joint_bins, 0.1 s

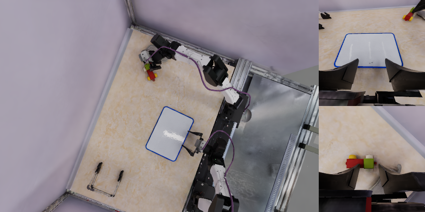R joints -15 137 111 -30 -44 -47, 568 -354 51, 56 57 -61, 71 -70 0, 61. L joints -84 106 44 11 -74 -49, 194 -11 67, 97 -7 -22, -7 -100 -2, 87. Camera 404 -98 1126, 1 -4 -100, -94 -35 0

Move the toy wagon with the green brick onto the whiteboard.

128 127 127 128 128 129 59 128 128 128 128 128 128 255
